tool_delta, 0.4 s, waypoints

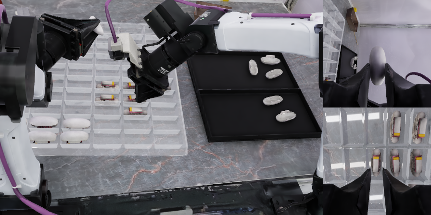R 43 631 550, -60 80 -4, -10 -2 100, 20. L -75 532 653, 39 2 92, 0 -100 2, 22. Camera 713, 12 77 63, 99 -16 0

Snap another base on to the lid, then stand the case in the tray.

R498504507500500500499 L500500500500500500478
